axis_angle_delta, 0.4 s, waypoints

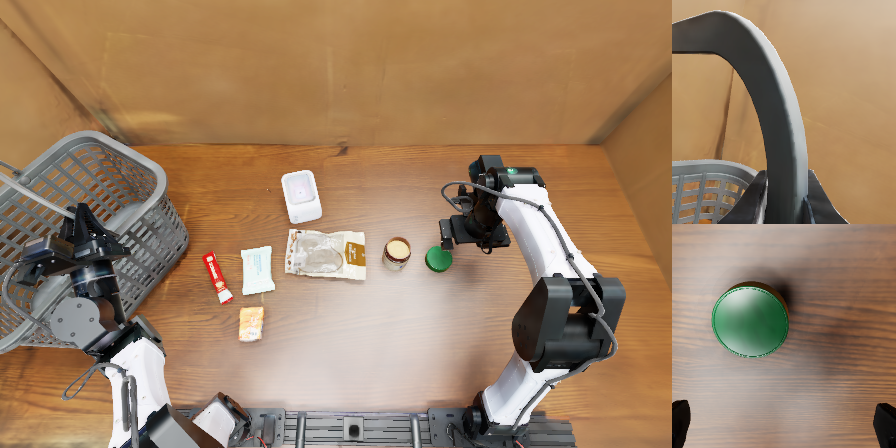R 368 -253 120, -1 0 -100, 2 -100 0, 92. L 313 461 368, 88 31 36, 25 -95 21, 15. Camera 31 38 858, 47 1 -88, 0 -100 -1

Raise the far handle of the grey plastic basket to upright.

right position: 0.0 0.0 0.0; gripper: 9.2
left position: -0.2 0.4 -0.1; rotation: -0.93 -0.37 0.07 3.4; gripper: 1.1
